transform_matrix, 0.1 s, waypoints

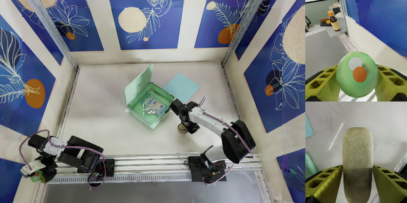R 207 -233 73, 17 -29 -94, -87 -49 0, 62. L -60 544 109, -69 48 -55, 57 82 1, 55. Camera -154 -23 971, 50 1 -86, -3 -100 -2
right matrix: 0.461 -0.872 0.168 0.207 -0.821 -0.490 -0.294 -0.233 0.338 -0.002 -0.941 0.073; gripper: 0.062
left matrix: -0.456 0.566 -0.687 -0.060 0.302 0.824 0.479 0.544 0.837 0.011 -0.546 0.109; gripper: 0.055

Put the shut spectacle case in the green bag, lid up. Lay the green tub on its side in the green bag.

right matrix: 0.455 -0.874 0.173 0.207 -0.825 -0.486 -0.287 -0.232 0.334 -0.012 -0.942 0.079; gripper: 0.021
left matrix: -0.444 0.561 -0.699 -0.062 0.296 0.828 0.477 0.543 0.846 0.005 -0.533 0.113; gripper: 0.014
